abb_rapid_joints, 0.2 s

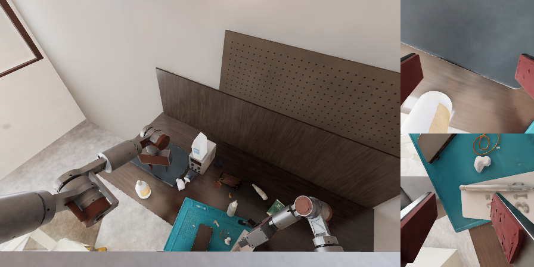R joints 93 -84 -91 -85 37 98 -32, 228 -192 116, -17 51 -84, 52 -68 -52, 45. L joints -125 -102 131 -36 -15 70 -29, 574 209 84, 1 0 -100, -12 -99 0, 78. Torso joints 364. Base. Camera 62 -1 981, 64 -1 -76, 0 -100 1
T_ROB_R: MoveAbsJ [92.6,-84.1,-90.7,-85.4,37.0,98.0,-32.4], vmax, fine, tool0;
T_ROB_R: g_MoveTo 45.0;
T_ROB_L: MoveAbsJ [-124.8,-102.2,130.9,-35.6,-14.6,69.8,-28.8], vmax, fine, tool0;
T_ROB_L: g_MoveTo 78.1;
Set_torso [364.0];
Set_base [0.0,0.0,0.0];

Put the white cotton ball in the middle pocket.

T_ROB_R: MoveAbsJ [96.0,-86.0,-101.4,-81.9,27.6,94.3,-22.6], vmax, fine, tool0;
T_ROB_R: g_MoveTo 45.3;
T_ROB_L: g_MoveTo 77.6;
